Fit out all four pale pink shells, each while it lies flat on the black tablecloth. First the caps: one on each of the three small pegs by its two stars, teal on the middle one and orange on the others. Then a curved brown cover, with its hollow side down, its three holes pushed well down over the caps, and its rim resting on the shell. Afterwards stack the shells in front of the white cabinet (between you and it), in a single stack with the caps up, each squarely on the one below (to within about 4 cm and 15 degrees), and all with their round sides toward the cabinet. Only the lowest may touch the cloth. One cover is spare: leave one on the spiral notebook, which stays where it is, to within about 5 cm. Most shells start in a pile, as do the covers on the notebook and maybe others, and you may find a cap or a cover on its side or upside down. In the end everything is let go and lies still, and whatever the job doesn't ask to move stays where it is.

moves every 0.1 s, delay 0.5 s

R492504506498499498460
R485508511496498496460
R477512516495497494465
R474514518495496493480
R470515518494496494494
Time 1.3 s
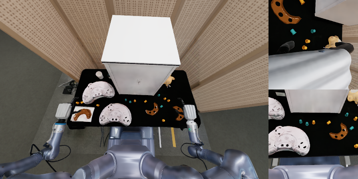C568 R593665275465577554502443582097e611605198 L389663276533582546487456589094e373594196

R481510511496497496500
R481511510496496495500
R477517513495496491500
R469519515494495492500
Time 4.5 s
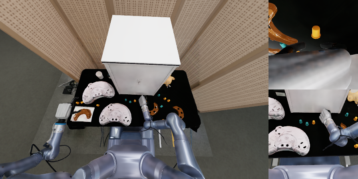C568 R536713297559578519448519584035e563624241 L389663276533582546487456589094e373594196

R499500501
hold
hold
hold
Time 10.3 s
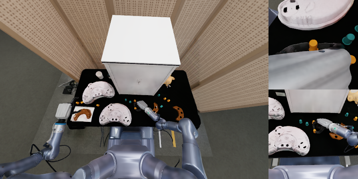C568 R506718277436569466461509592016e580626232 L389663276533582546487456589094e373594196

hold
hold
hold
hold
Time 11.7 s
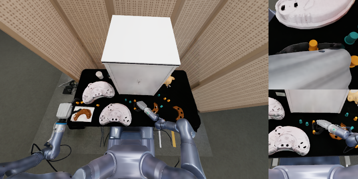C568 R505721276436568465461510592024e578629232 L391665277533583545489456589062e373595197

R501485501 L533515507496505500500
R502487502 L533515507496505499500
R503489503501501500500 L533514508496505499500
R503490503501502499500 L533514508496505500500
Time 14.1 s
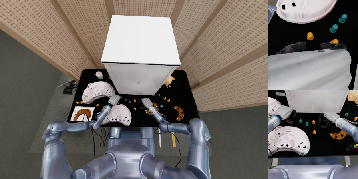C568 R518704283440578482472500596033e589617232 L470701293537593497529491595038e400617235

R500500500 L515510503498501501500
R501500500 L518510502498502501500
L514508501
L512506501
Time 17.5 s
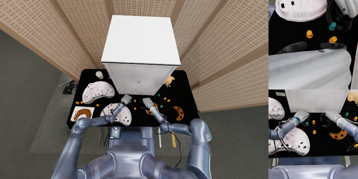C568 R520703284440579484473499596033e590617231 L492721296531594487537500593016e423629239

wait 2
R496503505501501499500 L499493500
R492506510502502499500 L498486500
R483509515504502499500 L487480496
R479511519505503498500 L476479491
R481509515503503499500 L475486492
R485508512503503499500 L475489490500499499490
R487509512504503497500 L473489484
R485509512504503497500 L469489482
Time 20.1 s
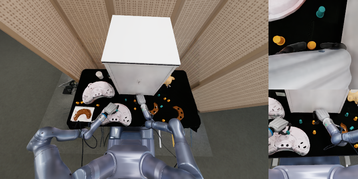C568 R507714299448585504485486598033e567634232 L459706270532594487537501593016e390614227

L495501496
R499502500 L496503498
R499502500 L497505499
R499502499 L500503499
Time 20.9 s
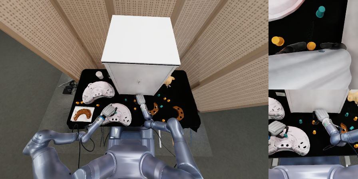C568 R506715299449586504485486598033e565634233 L455708265532594487537501593016e388615223

R499504500 L500502500500500501490
R499507500 L500504500
R499508500 L501505500
R500507500 L500506500
R500506500 L500504500
R500506500 L499502499
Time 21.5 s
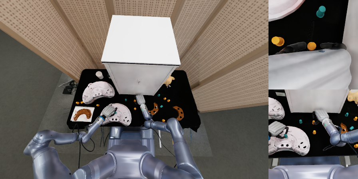C568 R506716299449586504485486598033e565634233 L454709265532594487537500593016e388616223

R500507500 L500501499
R500506499
R500503499
hold
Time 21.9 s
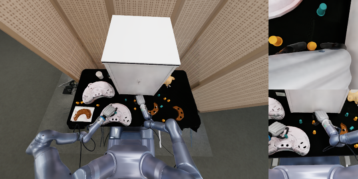C568 R506718299449586504485486598033e563636232 L455711265532594487537501593016e389617223

hold
hold
L500504500
L500506501
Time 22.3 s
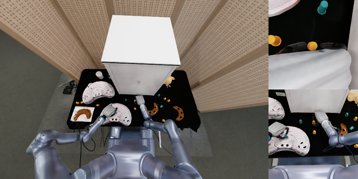C568 R505721299449586504485486598033e561637231 L455711265532594487537501593016e389617223

L500503501
hold
hold
hold
R500500500500501500464 L500499500501500500527
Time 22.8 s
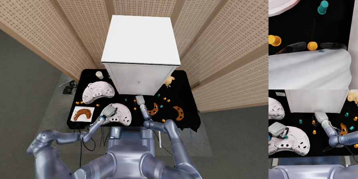C568 R505721299449586504485486598033e561637231 L455712265531594487537501593016e389618223

R500500500500501500464 L500499500501500500527
R500500500500500500488 L500491501500500500516
R500500500500500500488 L500482501500500500505
R500500500500500500488 L499484502501501500500
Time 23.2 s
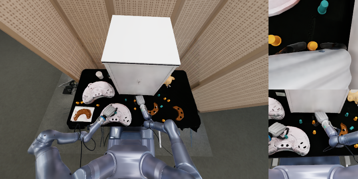C568 R505721299449586504485486598033e561637231 L455713265531594486537501593016e389618223

L498491502500503500500
R500494500501499500490 L496493503500505500500
R499488499501497500490 L494493504501506500500
R492481492501491500490 L491494506501506501500
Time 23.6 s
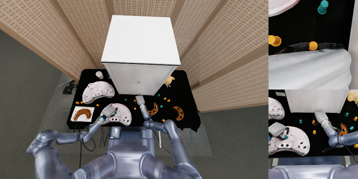C568 R505721299449586504485486598016e561637231 L455710265531594486537501593032e389617223

R484478484500485500490 L491494506500506502500
R487485488500488500490 L494496504501504501500
R486488487500489500490 L494497503501503501500
R480487481500487500490 L493497503500503501500
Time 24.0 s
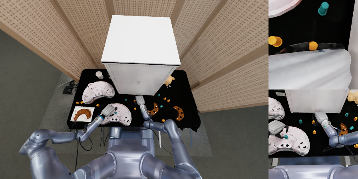C568 R505719298449586504484486598016e562636231 L454706266532594485541501591032e387611225

R478487480500487500490 L492497505501503501500
R478489480500487500490 L493498504
R476489478500486500490 L493498504501502500500
R475490478500486500490 L494497505
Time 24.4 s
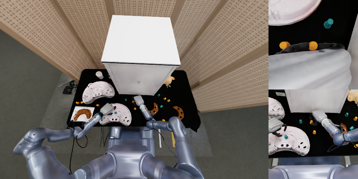C568 R500713293449586496469486594016e568630235 L451704268530594483547501588032e387607226

R475492477500487500490 L495497504501502501500
R475494476501487500490 L496497503
R475495475500486500490 L495498503
R474497475500486500490e484493508 L496499503501501500500
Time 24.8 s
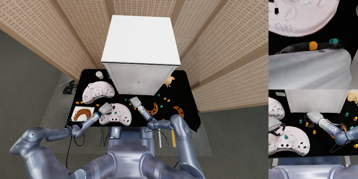C568 R491708285450585486452486587016e569626239 L448704269530594482549501587032e387605227

R475499475500486499490e482495507 L497498503
R477501477501487499490 L498498502
R486501485501492499490 L499499501
R489504487500493499490 L499499502500501500500
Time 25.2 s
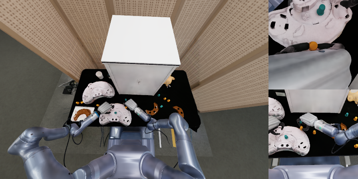C568 R481705276453585477437486576016e566623241 L446703270529594482551501586032e387603227

R489506487500493500490 L500499501
R490506487501493500490 L499499501
R492505490500494499490 L499499501
R493504492500495499490
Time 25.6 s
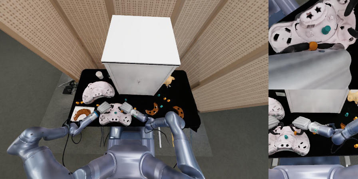C568 R472704267458586470425486564016e561621244 L445703271529594482551501586032e387603227

R494503493501496500490
R495503493500497500490
R496504496500497500490
R497506497
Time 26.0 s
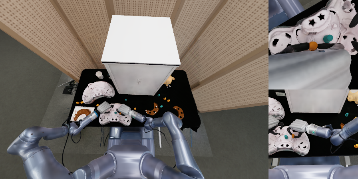C568 R468706262461586466419486557016e558622244 L445703271529594481552501586032e387603228

R498507497
R498503497
hold
hold
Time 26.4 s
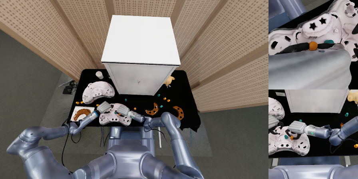C568 R466707260463586464417486554016e555622244 L445703271529594481552501586032e387602228

hold
R500502499
R500505499500498500490
R501507499
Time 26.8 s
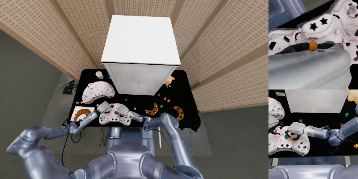C568 R466709260464586464416486552016e554624243 L445703271529594481552501585032e387602228

R500506500
R499503499
hold
hold
hold
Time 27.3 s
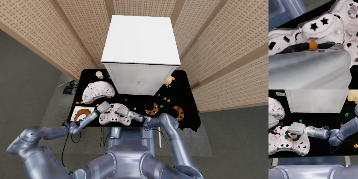C568 R466710259464586463416486552016e554624243 L445703271529594481552501585033e387602228

R499503499500501500490
R499505500
R499503500
hold
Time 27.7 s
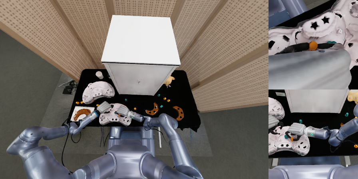C568 R466711259464586464415486551016e553625242 L445703271529594481552501585033e387602228

hold
hold
R500500500500500500527
R500500500500500500527
R500491500500500500516
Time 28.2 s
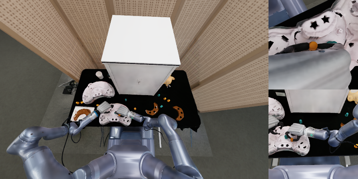C568 R465713259464586464416486552016e552626241 L445703271529594481552501585033e387602228

R500481500500500500505
R502483503
R503490504500501500500
R517492505502503499500
R529490508504505499500
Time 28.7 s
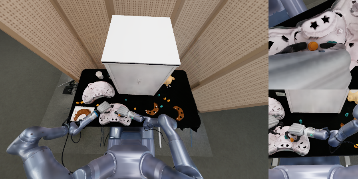C568 R465712259464586464415486552031e553626242 L445703271529594481552501585033e387602228

R523494508502505499500
R523496506502505499500 L508501501501501500500
R531496505503506498500 L517502502
R538497507503507497500 L524502501499502499500
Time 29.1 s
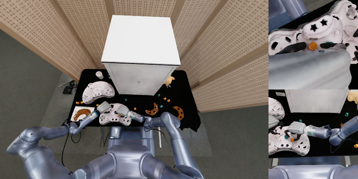C568 R467707259464586465416486552032e556622244 L445703271529594481552501585033e387602228

R523498505502505498500 L516501500
R523499504502505498500 L521502502
R530498503503507497500 L531505502500502500500
R538499505503509496500 L540504501499503499500
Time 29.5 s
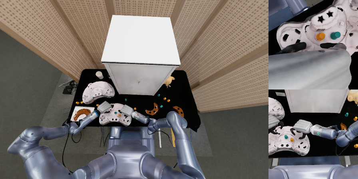C568 R477704261464589472419485557033e564619244 L446703272528594483553500585033e387603228

R523499503501505498500 L524503501
R524500503502505497500 L524502501
R531500503503507496500 L530505502499502500500
R538501503503510495500 L539504501499503498500
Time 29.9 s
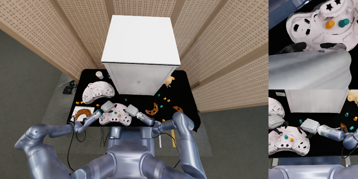C568 R489703263465591479423485562033e572618242 L454704273527594482554500584033e390605231

R524500503502506497500 L523503501
R523501501501506497500 L522503501499502499500
R531501502503508495500 L529505503
R538503502502510495500 L537504502499503500500
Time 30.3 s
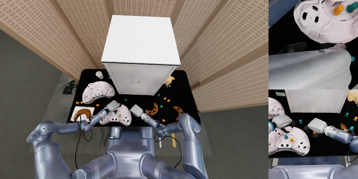C568 R500703264468594485428486568033e578617239 L465705274527594481556501583033e395609234

R524501502501506497500 L523503500
R524502502502506496500 L522504501500502499500
R531503501503508495500 L527507502500503500500
R538505501502510494500 L535506500499504499500
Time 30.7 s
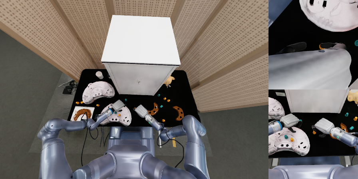C568 R512704265473596492435488575033e584617236 L476707275527594480559500581033e400612237

R523503501501506496500 L522503500
R523504501501507496500 L519504499500502500500
R531506501501509494500 L521507500
R535509500501511494500 L526507498499503500500
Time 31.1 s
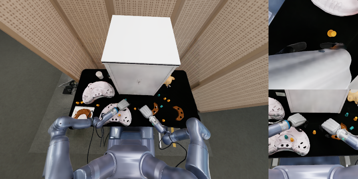C568 R523705265478598498442489581033e588617232 L487708277526594479561500579033e407616241

R521505500501506496500 L517505498
R517507500500505496500 L510504498
R519509501500506496500 L508505498
R519510500500507496500 L508505498
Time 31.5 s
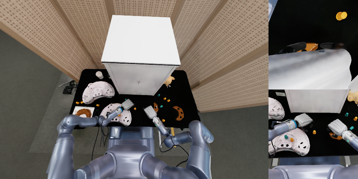C568 R535706266486599502451491586033e592618228 L496710277526594479564500577033e414618243

R514508501500505497500 L507503498500501500500
R511506501500504498500 L506503498
R510504501500503498500 L505502498
R507504500500502499500 L505502498
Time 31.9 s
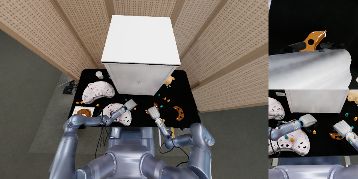C568 R545709266493600504459493591033e593620225 L502712277525594478566500576033e419621243

R505505501500502499500 L504503498
R503506501 L502504498
R503506501499501499500 L502504498
R503507500 L501504497
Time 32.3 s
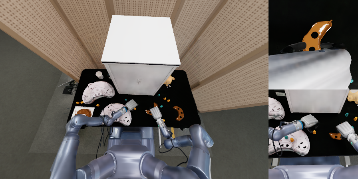C568 R551713266497600504465495593033e593622223 L504713277525594478566500575033e421622243

R501504500 L501503497
L500502498
L500502498
L500501498
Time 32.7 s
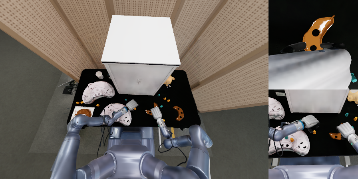C568 R552715266499600504467496594033e593624222 L505714277525594478566500575033e422623243

L500501498
L500501498
hold
hold
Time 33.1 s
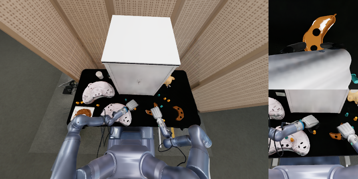C568 R553716266499600504467496594033e593624222 L506715277525594478566500575033e423624243

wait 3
L501503499
L501507499500501500500
L500508500
L499508501
L500506501
L499506501
L499506501
L499506500
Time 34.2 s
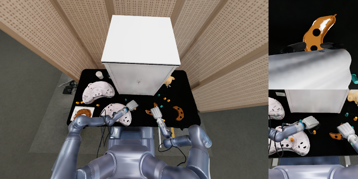C568 R553716266499600503467497594033e593624222 L506717276525594477567501575033e423625242

L500503500
hold
hold
hold
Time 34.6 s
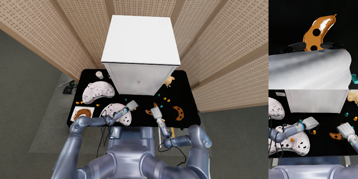C568 R553716266499600503467497594033e593624222 L506719276525594477567501574033e424627241

hold
hold
L500500501500500500464
L500500500500500500464
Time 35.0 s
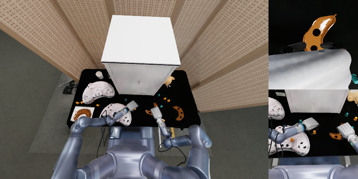C568 R553716266499600503467497594033e593624222 L506721276525594477567501574033e425628241

L500500500500500500488
L501500500500500500488
L501500500500500500488
L499493500
L498487501
L482479502
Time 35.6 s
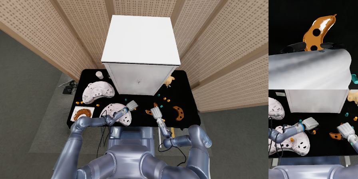C568 R553716266499600503467497594033e593624222 L506721276525594477567501574016e424627241

L466473501
L459479502500500500490
L463485499
L464487496
L477491497
L476493497
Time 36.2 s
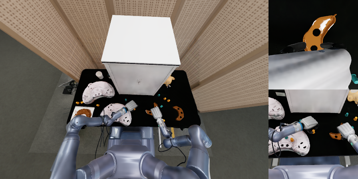C568 R553716266499600503467497594033e593624222 L502714275525594476567501574016e419622242

L471492492
L463492493
L476494496
L477495495501500500490
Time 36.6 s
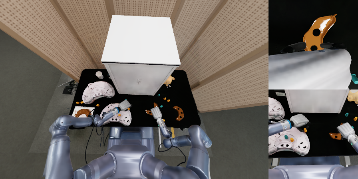C568 R553716266499600503467497594033e593624222 L488708275525594476568501574016e407614241

L471494491
L463496489
L477497493
L477499492
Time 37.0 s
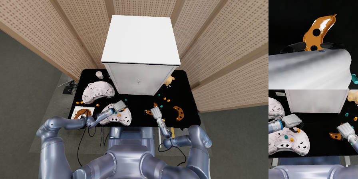C568 R553716266499600503467497594033e593624222 L476705272525594476567501574016e400609239

L471500489
L464502489
L477500493
L481504493
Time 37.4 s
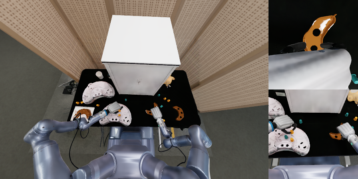C568 R553716266499600503467497594033e593624222 L465703269526594477567500574016e394605235

L482507492
L482509492
L487506493
L489504495500499500490
